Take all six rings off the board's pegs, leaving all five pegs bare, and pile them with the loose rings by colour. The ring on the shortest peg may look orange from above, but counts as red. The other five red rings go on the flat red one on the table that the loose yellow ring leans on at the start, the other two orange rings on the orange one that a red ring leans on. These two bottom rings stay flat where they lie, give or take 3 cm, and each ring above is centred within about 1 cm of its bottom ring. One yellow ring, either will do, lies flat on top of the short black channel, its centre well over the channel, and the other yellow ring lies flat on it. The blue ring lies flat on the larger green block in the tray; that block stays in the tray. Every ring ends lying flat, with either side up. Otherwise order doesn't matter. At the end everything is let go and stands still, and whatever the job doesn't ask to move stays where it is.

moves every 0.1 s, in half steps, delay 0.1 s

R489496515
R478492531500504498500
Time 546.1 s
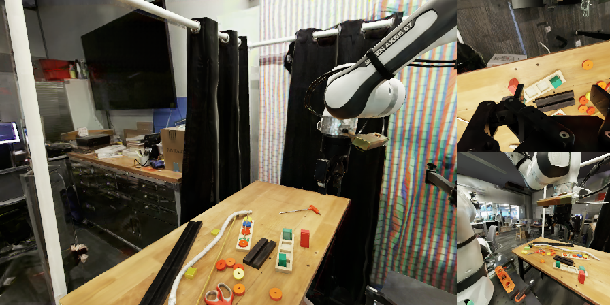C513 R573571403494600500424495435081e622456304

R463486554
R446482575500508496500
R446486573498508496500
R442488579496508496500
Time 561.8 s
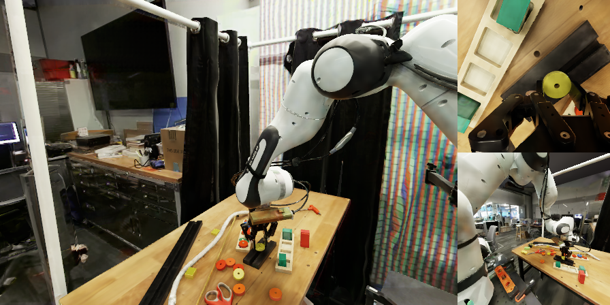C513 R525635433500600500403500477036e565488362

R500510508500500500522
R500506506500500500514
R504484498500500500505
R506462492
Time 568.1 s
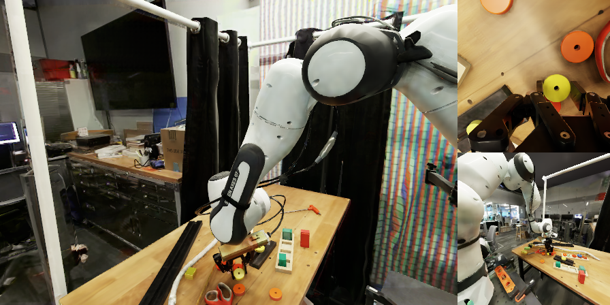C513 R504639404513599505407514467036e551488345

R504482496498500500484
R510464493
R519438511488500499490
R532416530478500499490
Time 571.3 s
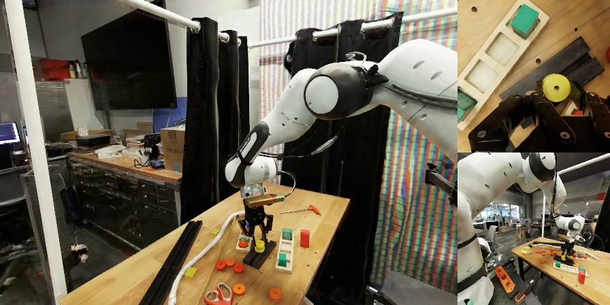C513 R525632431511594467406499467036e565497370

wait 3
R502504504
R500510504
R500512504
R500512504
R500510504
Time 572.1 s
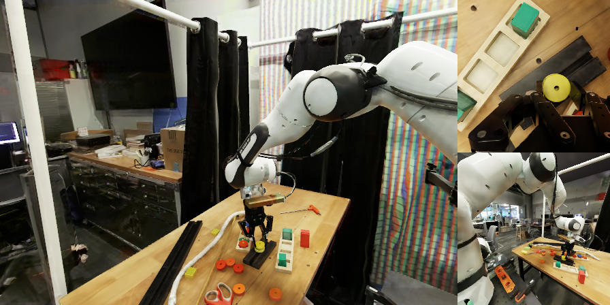C513 R525633431511594467406499467036e565498370

R500506504
R500504504502500498522
R500502504502500498522
R500502504502500498522
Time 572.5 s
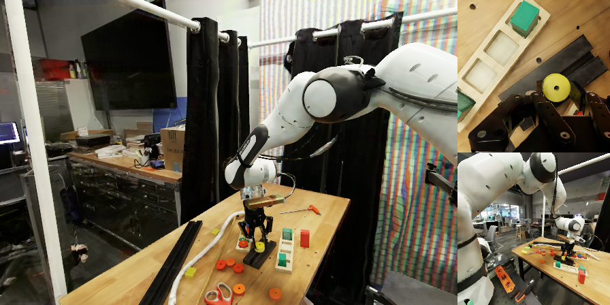C513 R525634432511594467406500467040e565499370

R500502502502500498514
R504482496
R508462492
R493452486506486500500
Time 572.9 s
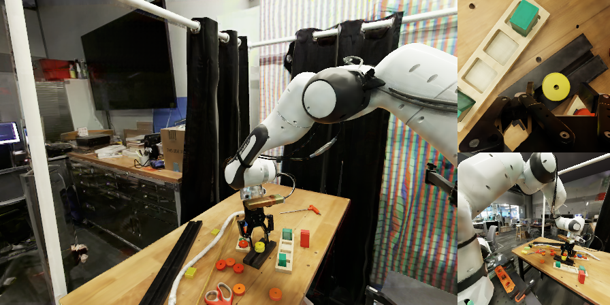C513 R525634432511594467406500467058e565499370

R477444479512472503500
R460450468516460505500
R448460461518454505500
R444474455520450507500
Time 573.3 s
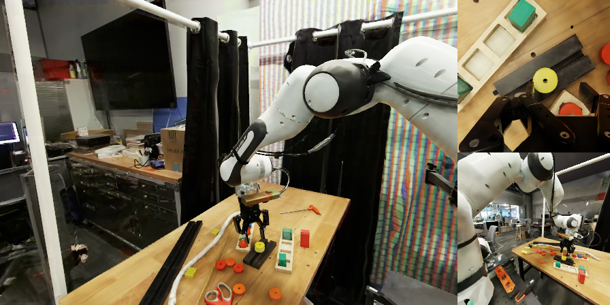C513 R520629432514595473410501457058e563496367

R446484455520450509500
R450490453520448509500
R454490455520448509500
R454486455518448509500
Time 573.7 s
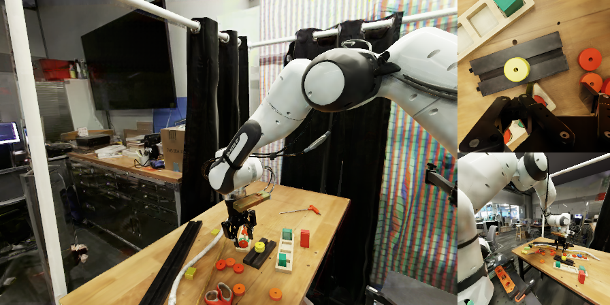C513 R509628427517598487422505437058e560493361

R452484455518448509500
R452484455518448509500
R452486453517448511500
R452492453517448511500
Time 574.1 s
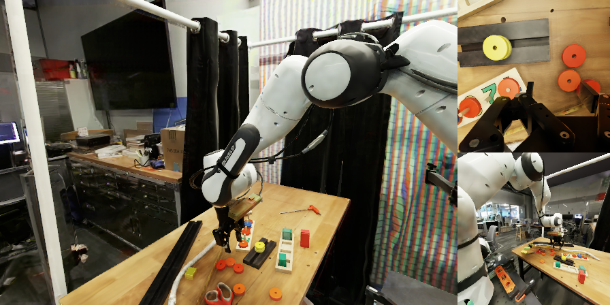C513 R500628423516599500439510421058e557491356

R454496453518448509500
R472494462514462507500
R478500467512464507500
R483504475512466507500
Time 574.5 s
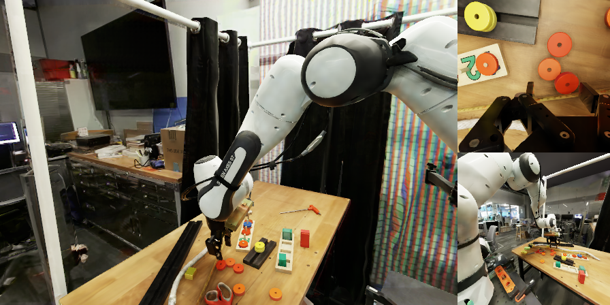C513 R492630418513599511457515411058e554490352

R487506479510468507500
R491506483508472506500
R497510488508478504500
R500512492506482504500
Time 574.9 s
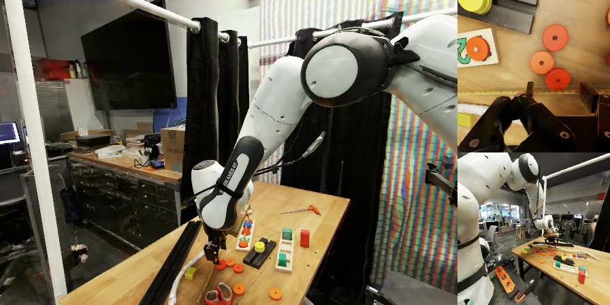C513 R489631415509598516467518407058e553491351

R502516492506484504500
R502518492506484504500
R502518494506484504500
R500516492504486504500
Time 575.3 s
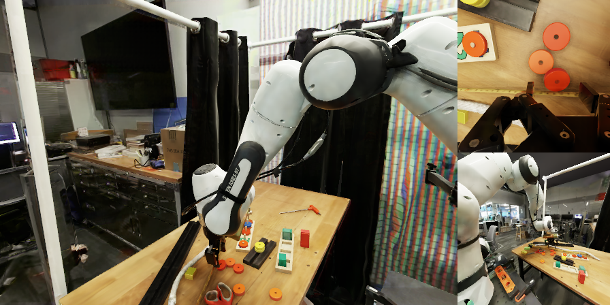C513 R489634415508598518472520406058e552491351

R500510494504488504500
R502504494504490502500
R502500494502490502500
R500498494502492502500
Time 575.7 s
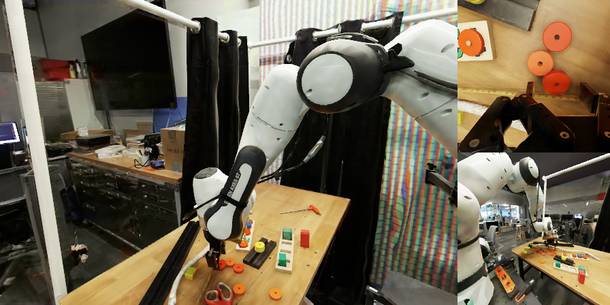C513 R489636415507598519474520406058e551493351

R500496494502492504500
R500496494502492504500
R502498494502494502500
R506496494
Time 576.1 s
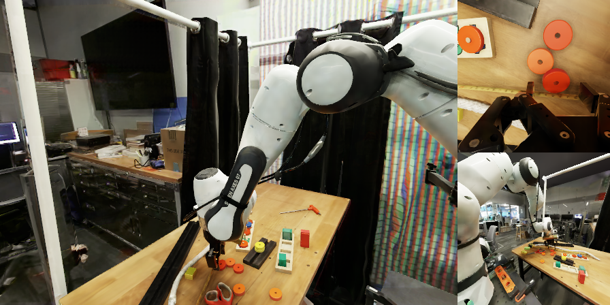C513 R488636415506598520475521405058e551493351

R504494496
R502492496
R502492498
R502492498
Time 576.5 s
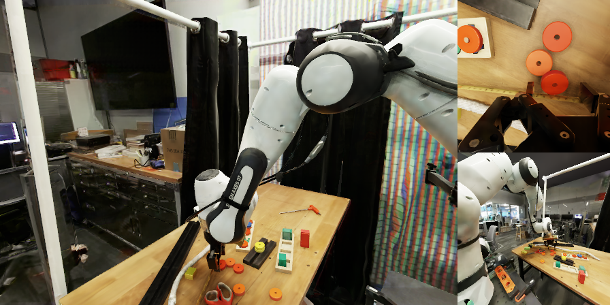C513 R489636414505598520477521405058e551492350

R502494498
R502496498
hold
hold
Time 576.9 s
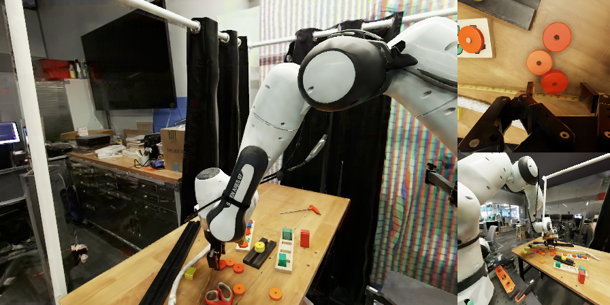C513 R489635414505598520477521405058e552492350

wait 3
R500514504
R500526506
R500530506
R500534508
R497530510
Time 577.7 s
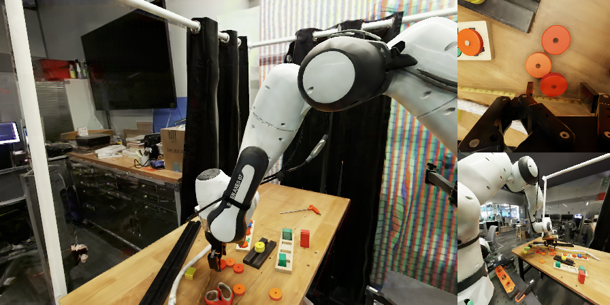C513 R490636414506598520477521405058e552492350

R493524510
R491518512
R489516511
R489516511
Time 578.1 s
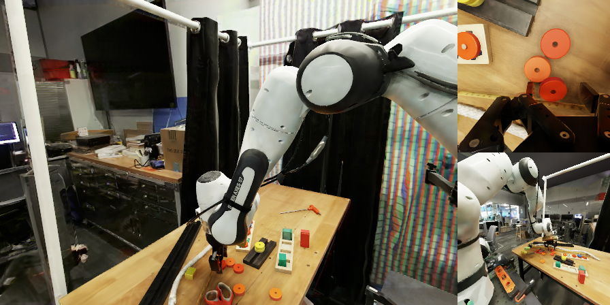C513 R491638414506598520477521405058e551493351

R489516511
R491514512502500502462
R491512510502500502462
R494508508502500500465
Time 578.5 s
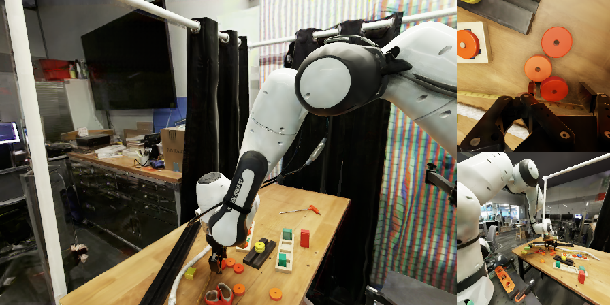C513 R490639414505598520477521405050e551494351

R496504504500500500475
R498500502500500500484
R500500500500500500484
R506482494500500500484
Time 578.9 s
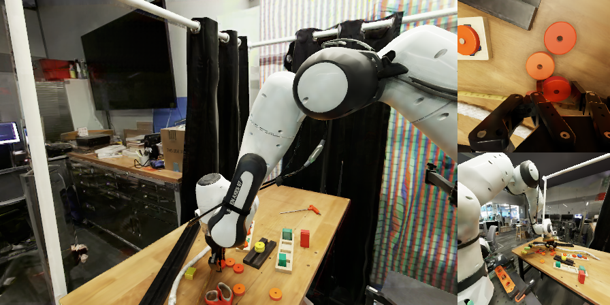C513 R489640415505598521477521405036e550495351

R511462491
R511450491500508502490
R513438491500516504490
R521440485500530508490
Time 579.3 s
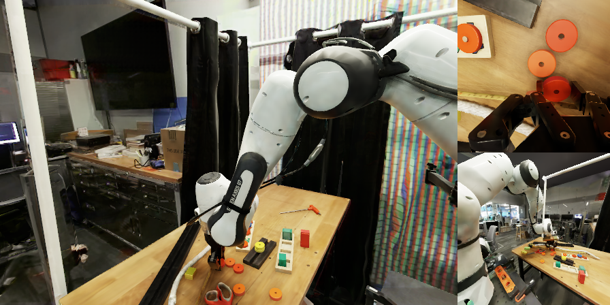C513 R488638416504598522476522405036e551494351

R531446480497540510490
R540458472497548512490
R542466470497550514490
R542474468497552514490
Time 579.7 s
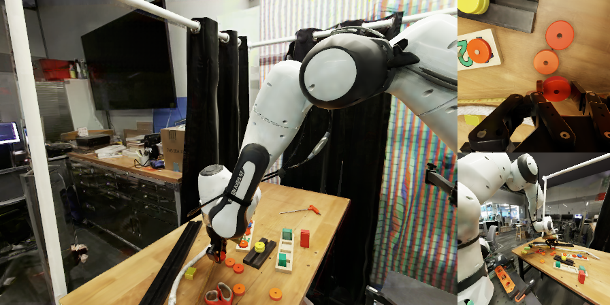C513 R490633417503598522458521412036e552490350

R540476468497552516490
R540478468497554516490
R540478470499554516490
R542478470499554516490
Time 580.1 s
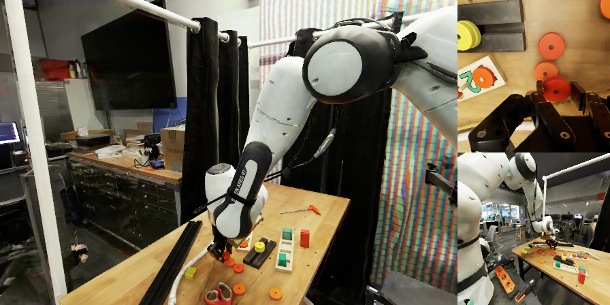C513 R494632416501598522436517425036e553488348

R540480468499552516490
R542482468499552518490
R542484468499554518490
R544486468497554518490
